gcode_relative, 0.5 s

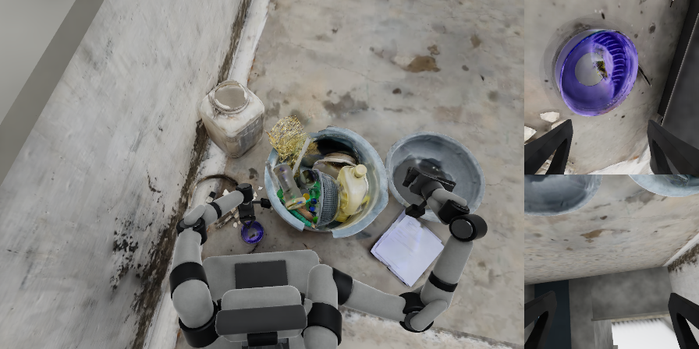R 364 -540 523, 73 -23 -64, 40 91 13, 89. L 341 46 101, -56 -3 -83, -82 -12 56, 61. Camera 61 -8 1404, 36 -2 -93, -7 -100 -1

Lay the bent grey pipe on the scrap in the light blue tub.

T1 G91 G1 X0.0 Y0.0 Z0.0 A0.0 B0.0 C0.0 S89.7
T2 G91 G1 X24.3 Y15.7 Z1.1 A7.0 B-12.3 C13.2 S49.1
